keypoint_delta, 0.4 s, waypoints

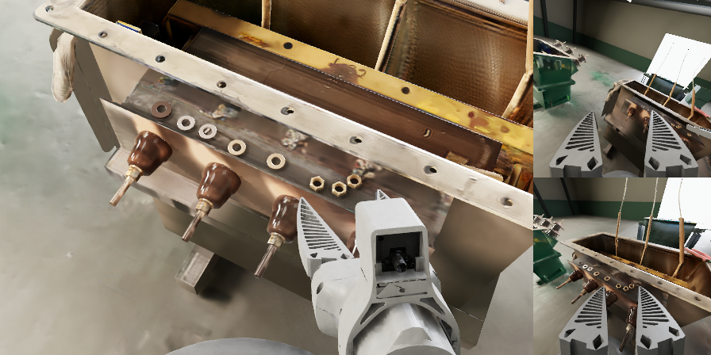R 80 529 247, -7 58 81, 99 -2 10, 70. L -289 457 135, 9 37 92, 95 -32 4, 119. Camera 1433, 0 88 47, 100 0 0

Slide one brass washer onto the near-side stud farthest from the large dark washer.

R470512548504514485479515490 L500500500496501500504499500
